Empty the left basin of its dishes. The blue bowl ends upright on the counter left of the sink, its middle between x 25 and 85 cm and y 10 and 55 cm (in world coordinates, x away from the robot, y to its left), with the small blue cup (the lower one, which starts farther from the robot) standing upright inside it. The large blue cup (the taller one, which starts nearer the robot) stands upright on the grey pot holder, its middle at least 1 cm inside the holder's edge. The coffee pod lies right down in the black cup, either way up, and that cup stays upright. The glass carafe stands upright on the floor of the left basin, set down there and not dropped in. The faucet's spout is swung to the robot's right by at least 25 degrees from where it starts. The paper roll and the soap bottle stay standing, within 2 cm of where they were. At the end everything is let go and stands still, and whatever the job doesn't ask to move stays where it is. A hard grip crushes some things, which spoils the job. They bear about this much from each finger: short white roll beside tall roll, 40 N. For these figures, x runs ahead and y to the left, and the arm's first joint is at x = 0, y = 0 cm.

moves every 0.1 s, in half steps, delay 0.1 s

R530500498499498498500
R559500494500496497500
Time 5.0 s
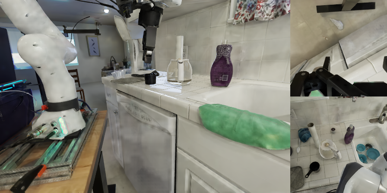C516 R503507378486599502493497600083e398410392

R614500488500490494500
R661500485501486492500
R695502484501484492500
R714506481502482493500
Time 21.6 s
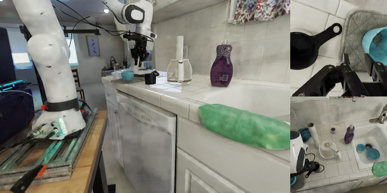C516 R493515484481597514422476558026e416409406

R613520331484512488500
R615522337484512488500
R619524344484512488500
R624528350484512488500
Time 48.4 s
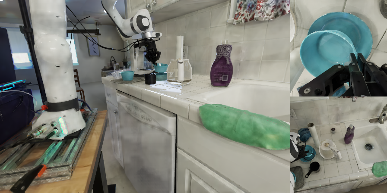C516 R521518507522597507425512565004e434414417

R490496501
R492498499
R493498498
R496498495
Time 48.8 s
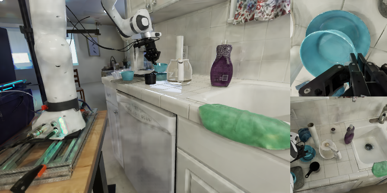C516 R520518508522597507424513564004e434414417

R496498493
R496498493
R496498493
R496500493
R496500493
R496502493
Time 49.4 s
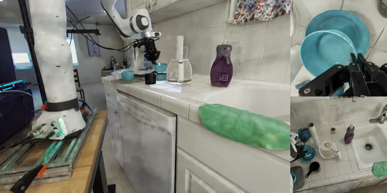C516 R520517508523597507424513564004e434413417

R498502494
R499500496
hold
hold
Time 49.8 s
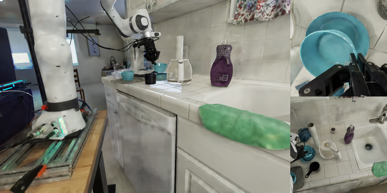C516 R520517507523597507424513564004e434413416

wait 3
R502528499
R504556499
R506568500
R508572509
R510560515
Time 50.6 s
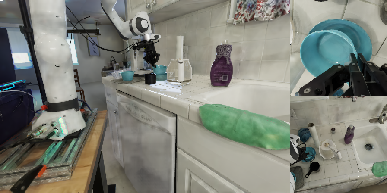C516 R519523505522597505424514564004e435414417

R512546516
R513532515
R513524515
R513518515
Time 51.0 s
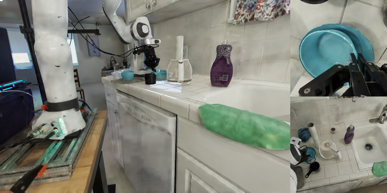C516 R519529505521598505424514564004e437415418

R512516514
R512514514505500496514
R512514514505500496512
R512514514504500499511
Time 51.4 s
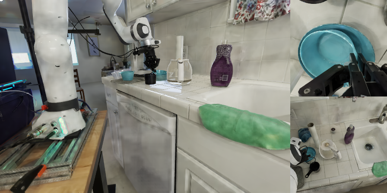C516 R519529505522597505424514564009e438415419

R509512513
R509512511
R508508509
R505504506
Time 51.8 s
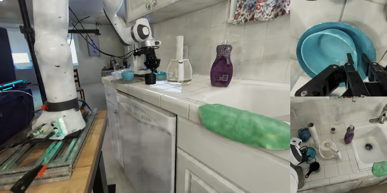C516 R520531506522597506424513564016e438415419

R502500506
R502496506
R501494504
R500496506
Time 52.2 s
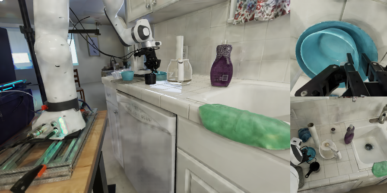C516 R520531507523597507425513564016e439416420

hold
hold
hold
hold
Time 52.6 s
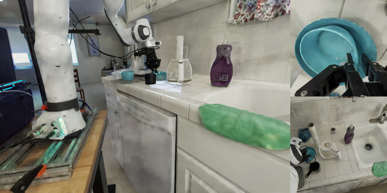C516 R520531508523597507424513564016e439416420

R499500496
R499500496
hold
hold
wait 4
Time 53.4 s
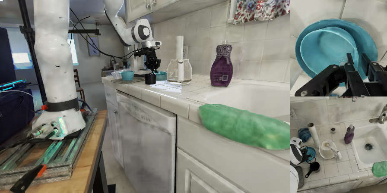C516 R520531507522597507425513564016e439416420

R494482500
R493466498
R492450497
R489440494
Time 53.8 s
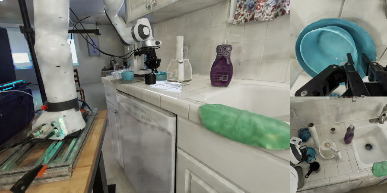C516 R520530507522597506425513565016e439416419

R488424486502498499500
R489412478503500497500
R507410447510510499500
R527412415514520501500
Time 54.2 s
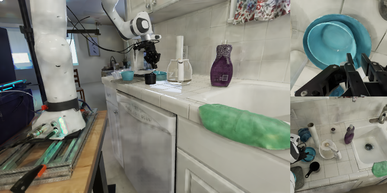C516 R520520507522597508426511566016e434414416

R554416373521532503500
R569422345527540503500
R575426330530546504500
R573426328531546502500
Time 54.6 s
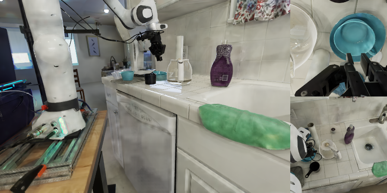C516 R529506492521597515438501579016e428411409

R577430335533548501505
R581434343533550501505
R596450354533552501508
R610464365534552502500
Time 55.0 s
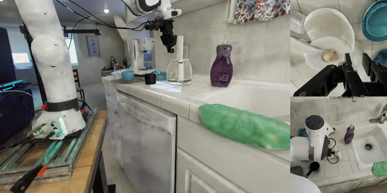C516 R543495469524593526462484591021e423409401

R629494401531550499510
R646520437527546498506
R657564491519538494512
R662598531513530494507
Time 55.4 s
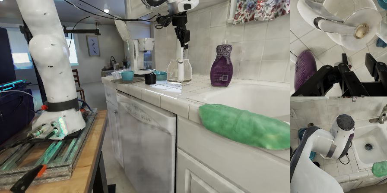C516 R559492453530589535486468593032e428410401

R661620564507524496514
R659626582505520496510
R660610589503518500514
R660592589503518503508
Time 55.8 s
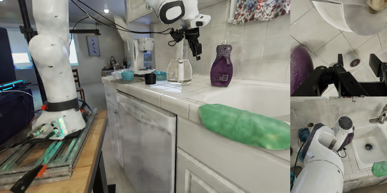C516 R578508461533587536495464593046e447417409

R651546570502514509511
R640510548499512514500
R617480523496508520506
R600462503493506519500
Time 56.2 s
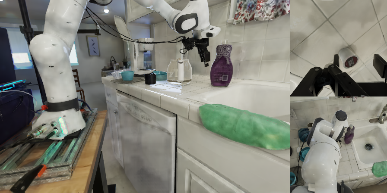C516 R595515474529589536500462593057e465430417

R588494501493504517507
R579532503493506514505
R568566505494506508506
R559582504494508502500
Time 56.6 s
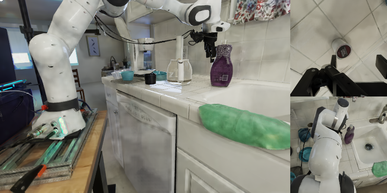C516 R604512477521591535502464593064e475442420

R547564496496508501500
R533536490497508500500
R527512485496508498500
R521500482497508500500
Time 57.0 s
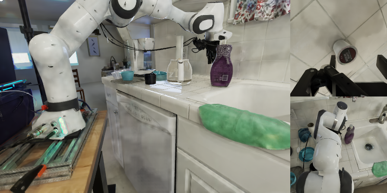C516 R608521480519592534503465594067e481451422

R517500480497508500500
R514504480497508500500
R511508480497506500500
R508508485
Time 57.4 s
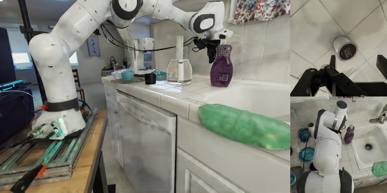C516 R610520479521592533504466594067e481452422

R505504493
hold
hold
R501498504
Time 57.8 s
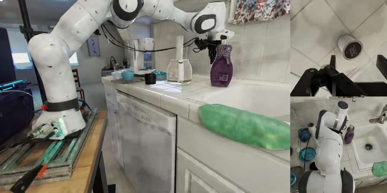C516 R610521477521592532506466594067e482452421

hold
hold
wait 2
R509530511
R517558522
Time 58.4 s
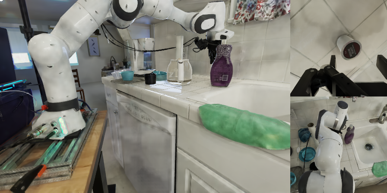C516 R610521478521592532506466594067e482453422

R521572530
R525576532
R522556526
R520534520
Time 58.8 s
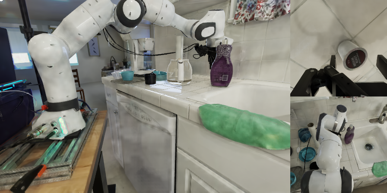C516 R612531480520593532506466594067e484459423

R515514514
R510506512
R509504511
R506506510
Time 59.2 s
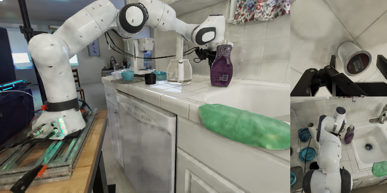C516 R613535482520592532506466594067e486464424

R505508509500500500460
R504508507500500500460
R502506509500500500460
R500504506500500500460
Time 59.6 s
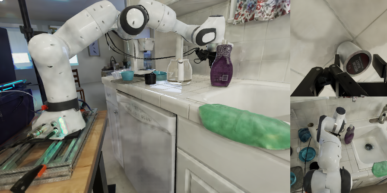C516 R614535483521592533506466594051e487465424

R498504504500500500460
R498504504498500501460
R494480500498500501460
R492454497498500501460
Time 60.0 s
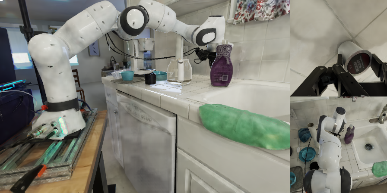C516 R615535483521592533506465594046e487466424

R486432493
R480416489
R477432488
R478454487
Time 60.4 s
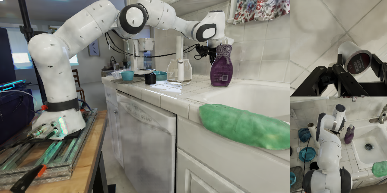C516 R615528483523592533506465593046e486464424

R480480486
R481494484
R483498486
R483498486
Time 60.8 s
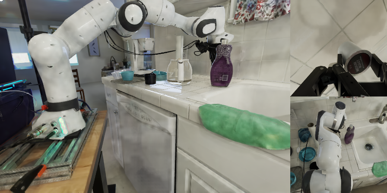C516 R615524483523592533505465593046e485462424

R484496488
R486494491
R489494494
R493496498
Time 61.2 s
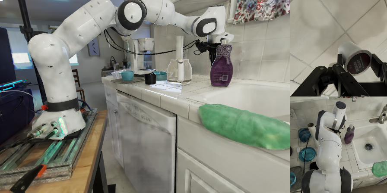C516 R613524482521592532506466594046e485460423

R496498501
hold
R501502504
R501502504
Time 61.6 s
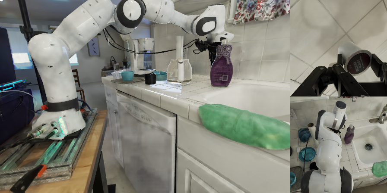C516 R612523481520593532507466594046e484459423

R503502503
R504502502
R504500502
R506500500
R504500502
R504500502
R489494496502488493490
R472490490502476487490
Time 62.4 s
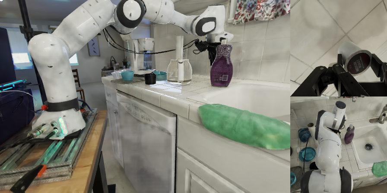C516 R612524481520593532506466594046e484458423

R439474479504456480490
R404458469507438475490
R370434454509426474490
R343420441509418474490
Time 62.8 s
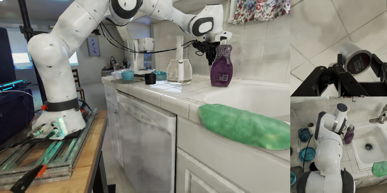C516 R609520479523590537482467593046e479448420

R321412428507420478490
R311412423507422481490
R320398423505432485490
R331378427504440489490
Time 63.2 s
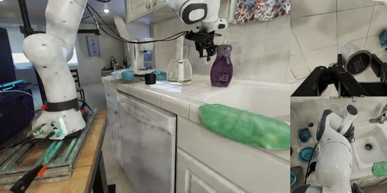C516 R589506469517586548444469577046e464428409

R340368435503450495490
R345366441503456497490
R341400463501462502490
R335436481498464504490
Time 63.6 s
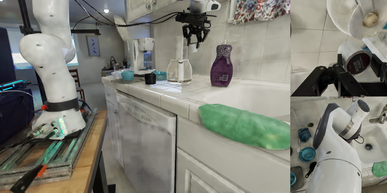C516 R567488458506586550426470561046e446415402

R329494510494470508490
R325536530489472509490
R332574548488478510490
R339596555485480510490
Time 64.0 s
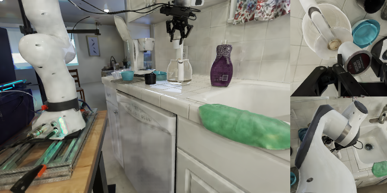C516 R542486459494588548420467551046e431410401

R357610558482484507490
R374616559483488504490
R397606555484494503490
R414592551486498502490
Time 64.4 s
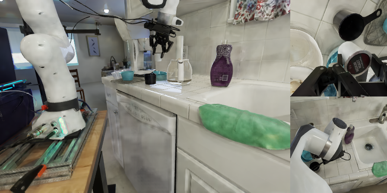C516 R519503468482590540418463545046e423409403

R441566538489500499490
R460546530490500498490
R483520520493502495490
R499502514495504494490
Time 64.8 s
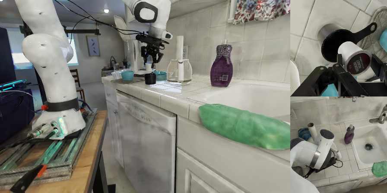C516 R507515473477591534419463545046e421409404

R510492512498504494490
R514488509499504493490
R515488511499502493490
R514488509499502493490
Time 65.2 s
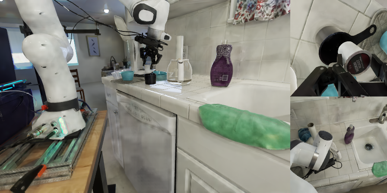C516 R506516473477592533419463545046e421409404

R511490509
R507492508
R505496506
R504498502
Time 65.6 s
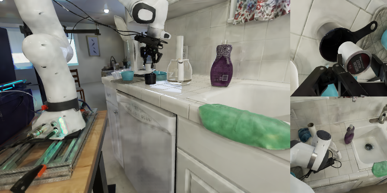C516 R507515474480592533418466546046e420409404

R504500502
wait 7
R505528496
R505554493
R505564493
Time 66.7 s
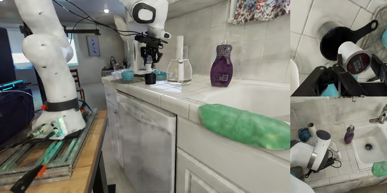C516 R508516474481592533418466547046e421409404

R500568494
R496552495
R495534497
R495522497
